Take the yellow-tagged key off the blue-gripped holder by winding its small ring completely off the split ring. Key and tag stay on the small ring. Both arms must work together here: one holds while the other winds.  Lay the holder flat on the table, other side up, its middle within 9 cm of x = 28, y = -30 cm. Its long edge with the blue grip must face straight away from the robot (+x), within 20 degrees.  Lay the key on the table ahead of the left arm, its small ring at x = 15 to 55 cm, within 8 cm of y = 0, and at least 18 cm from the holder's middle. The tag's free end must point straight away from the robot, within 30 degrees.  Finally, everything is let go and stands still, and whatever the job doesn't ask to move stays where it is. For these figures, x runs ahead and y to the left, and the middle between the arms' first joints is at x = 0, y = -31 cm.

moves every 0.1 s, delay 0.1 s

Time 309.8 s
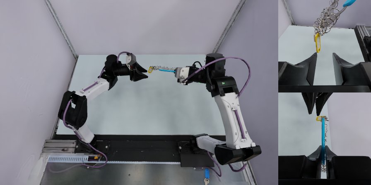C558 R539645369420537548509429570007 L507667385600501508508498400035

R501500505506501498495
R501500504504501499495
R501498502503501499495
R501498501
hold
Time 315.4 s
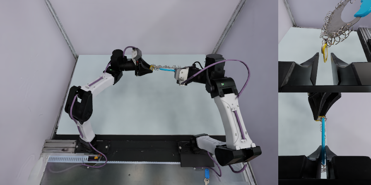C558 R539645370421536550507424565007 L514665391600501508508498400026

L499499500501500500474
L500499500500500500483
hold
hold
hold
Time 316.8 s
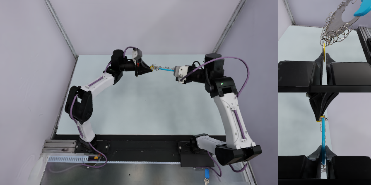C558 R538645371423537551514431571007 L514667391600504509509496400004

R497491495478514511495 L499499496502497504497
R498490495478514511495 L499498495502497503497
R498489494479514512495 L498496494502496503497
R498488494479514512495 L497495493502496504497
R497489494479515512495 L497496493502496504497
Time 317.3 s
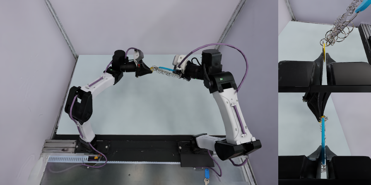C558 R538645371426542553531452582007 L514669391599508510511495401004

R497489495479515511495 L497497493502496504497
R497489496479515511495 L497498493502497504497
R498490496479515511495 L498499492502497504497
R499490496479515512495 L498499492502497504497
R499491495485511509495 L498498492502498503497
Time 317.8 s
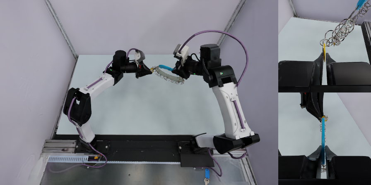C558 R536644371430548553551481584007 L514670390598513515515496401004

R500491495491507506495 L497496493502499502497
R501491496496504503495 L497495494
R501491497499503502495 L497495495
R501491497 L497494495
R501491497 L497494496
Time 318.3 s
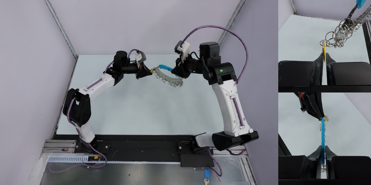C558 R536644370431550553558494581007 L514671389598516516517496401004

R501492498 L498495496
R502494498 L499498497
R502498499 L500503498
R502500500 L500505498
L500506498
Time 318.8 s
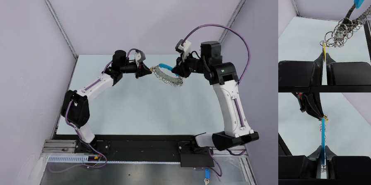C558 R536642370431548554559494581007 L513668389597515518518499402004

L500504498
L500503499
hold
R500498500
R500498500
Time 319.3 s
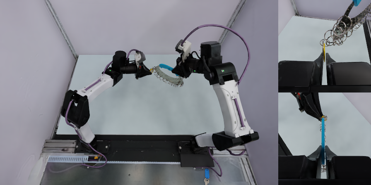C558 R536642370432549554559494580007 L513669388597515517517498402004

hold
hold
hold
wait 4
R499499500496504504495 L501502500499499499497
R499500499492509507495 L502503500500498498497
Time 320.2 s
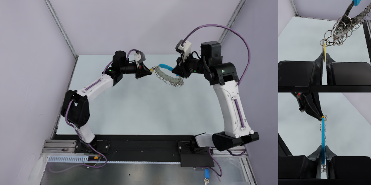C558 R536642369432549554559494580007 L514669388598514516517499401004

R498500498488513511495 L502503499500498496497
R498499497486515513495 L502502500499497495497
R497498498485517514495 L502499501500496494497
R496496499485517515495 L502496502500496494496
R496496500485518516495 L502496503500495494496
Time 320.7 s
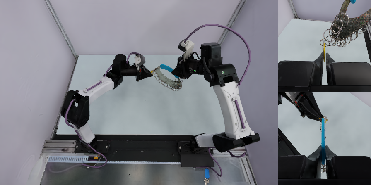C558 R536643368435550556570512570007 L515671386598510516516499401004

R496496500485518516495 L501496505500495494496
R495496500484518516495 L501496505500494494496
R495495500484518516495 L501496506501494493497
R495495501484518516495 L502496505500494493496
R494495500484518516495 L501496506500493493496
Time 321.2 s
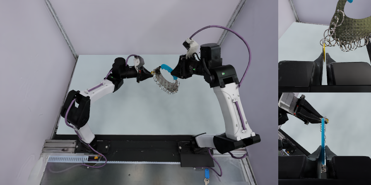C558 R536643367439552560579535550007 L515671386598504518518500402004

R494495500484518517495 L501496506500493493496
R494494499484518517495 L502497506500494493496
R494494498484518517495 L503497505500494493496
R494494498483518517495 L503497505500494493496
R493494497483517517495 L504498504499495494496
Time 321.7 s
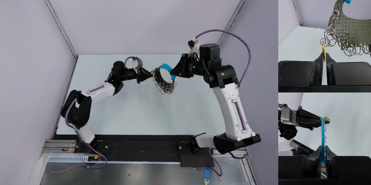C558 R535642367444553563581552528007 L515671386598498522522500402004

R493494498483517518495 L504499504499495494496
R493493498487513514495 L504498504499496495496
R493493498491508511495 L504498504499497496496
R493493498495504508495 L505498504499498497497
R494493498497501506495 L505499504499498497497
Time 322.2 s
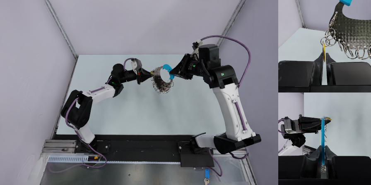C558 R535642367449556565576565504007 L515671386596493526526500403004

R494493498498500504495 L504500504
R496494499499500503495 L501500505
R496496499 L499500505
R497499500 L498503504
R497501500 L499505503
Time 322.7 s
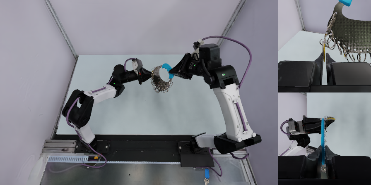C558 R534640367448555565573568502007 L517670386596490526526499403004

R498501500 L500505502
R498501499 L500505502
L500504501
L500504501
L500503501
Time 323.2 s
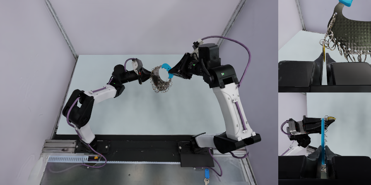C558 R534641367447555565573569501007 L517670386596490526526499404004

L500503501
L500503501
L499503501
L499502501
hold
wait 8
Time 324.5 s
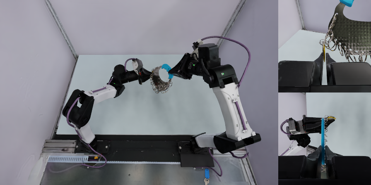C558 R534641367448556564573568500007 L517671386596490526526498403004

hold
R501498502
R501497502
R501497502
R501499501498505506495 L501499500502500497497
R501500499495511512495 L501499499503500494497
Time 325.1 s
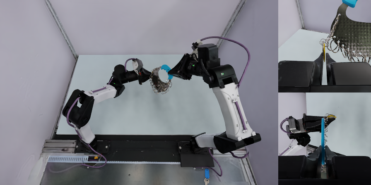C558 R533641366447556563573569500007 L517671386596491526526498404004

R501501498492515517495 L502498498504500491497
R500503496490518520495 L502500496503500489497
R500502498489520521495 L502501495502500488497
R500502500488521521495 L502502495502500488497
R500501501488522522495 L502502495501499487497
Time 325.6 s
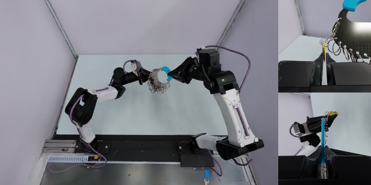C558 R533642364447553566559579483007 L518670386595481525525501403004

R499501501488522522495 L502501495501499487497
R499502500489520523495 L501501495501498490497
R500503501491519523495 L501500495500496492497
R501504502492519524495 L500501496499495495497
R500504502493518524495 L500502496499494496497
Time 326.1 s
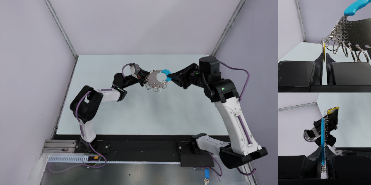C558 R533644361449551569532586461007 L519670385592470525527501404004

R500504503493518525495 L500502497499494496497
R500504504493518525495 L500502497499493497497
R499503505493518525495 L500502498499493497497
R499502505494518525495 L500501497500493497497
R499499507496514519495 L498500498501494498497
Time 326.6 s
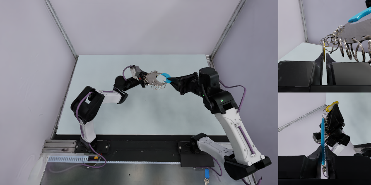C558 R532646358448544573501586449007 L520671385589468531532498405004

R503501511498513511495 L499497496503497498497
R508510519496513503495 L500491493505500498497
R509519522495512499495 L501489490506501497497
R510522521495511497495 L502488488506502497497
R510523521496511496495 L501488489506502497497
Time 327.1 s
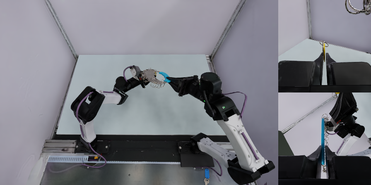C558 R529640355443534575485585450007 L519674387587470538539495408004

R509521518496510495495 L501486490506502497497
R509515514498509496495 L500486492506502497497
R508507510500507497495 L500489494504502498497
R507504506500505498495 L499492496503501499497
R505499501 L500495497
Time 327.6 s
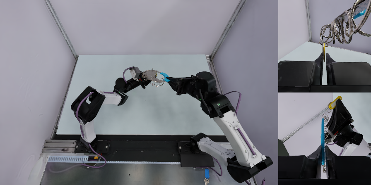C558 R531647360450540577485583447007 L519672386587467536538498407004

R502497499 L500496497
R501497498 L500497498
R500497498 L500497498
R499498498 L500498499
R499499499
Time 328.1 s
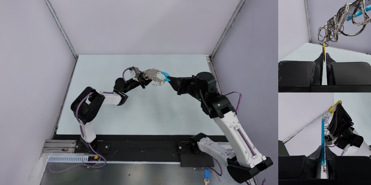C558 R532647360452540578484584448007 L519671385587466535537499407004

R499499499
R499499499 L500502501
R499499499 L500502501
R499499499 L500502501
R499499499 L500502501
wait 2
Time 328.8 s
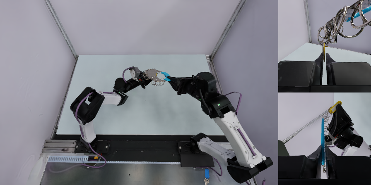C558 R532647360452540578484584448007 L519671385587466535537499407004

hold
hold
hold
R502499500501497499495 L486504501500499506497
R504498500502495498495 L471509502500498511497
R506499501502493497495 L461512501500498516497
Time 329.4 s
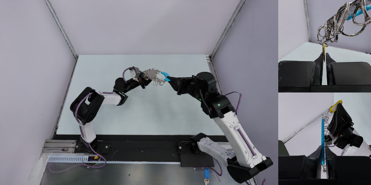C558 R532647360452540578484584448007 L519671384588467535537499407004

R506499501503492496495 L454514505501497518497
R504500500503490495495 L455520504500497520497
R502502500503489495495 L459529502498498521497
R502504500502488495495 L459534500497499522497
R502505500502488494495 L458535500497499522497
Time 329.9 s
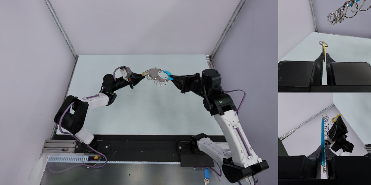C558 R535646362447539576490585449007 L501672384591484538540510409004

R501505499502488495495 L461534500497499520497
R501506499503487495495 L460534498497499521497
R500509498502486495495 L459535497497499521497
R500509499502488496495 L465533496496500519497
R499510499502486495495 L463532495496500520497
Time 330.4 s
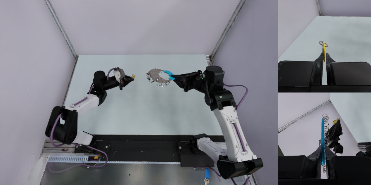C558 R537648364442540571499587451007 L485679384590504543541520411004

R499511499502485496495 L462533494496501521497
R499509499502487496495 L470526496497501516497
R498512500502486496495 L468519497499501517497
R497512499503485497495 L469515496500502518497
R497515501503483497495 L464514496500503521497
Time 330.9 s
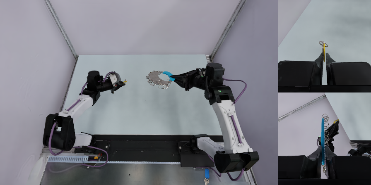C558 R537652366435541564509588453007 L472689382586525544538525411004

R497518502503482497495 L462514495500503522497
R495519502504481497495 L463516492499504523497
R494519501505480497495 L465519490498505524497
R493519501505480498495 L466519490497505524497
R493520501505480499495 L466518491497506525497
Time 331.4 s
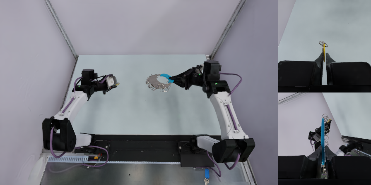C558 R536658368427543554519588456007 L461692381579543543529535411004

R493520501506480499495 L467520492496507525497
R493520501506480500495 L468522492494508525497
R492520501506480500495 L470524491492509525497
R491520501506480501495 L471523490492509525497
R490520500506480502495 L473522490491510525497
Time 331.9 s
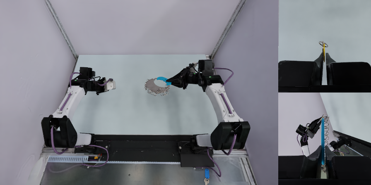C558 R534668371420544540530588464007 L450696378567564537511541409004

R489520498506480502495 L474521490491511524497
R488520497506480503495 L476520491490512524497
R486519496506480503495 L479520490490513524497
R485520495505480504495 L482520489489514524497
R485520495505480505495 L483520489489515524497
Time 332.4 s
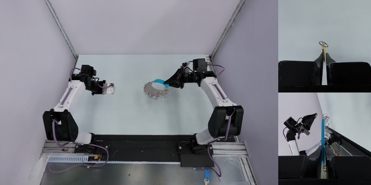C558 R531679375414544527538589476007 L441702375548584525487535407004

R486520495505480505495 L485520489488516524497
R486520495504480506495 L485519489488516524497
R486520494504481506495 L487519489487516524497
R486520492503481507495 L487519489487516524497
R487520489501482507495 L488519489487516524497
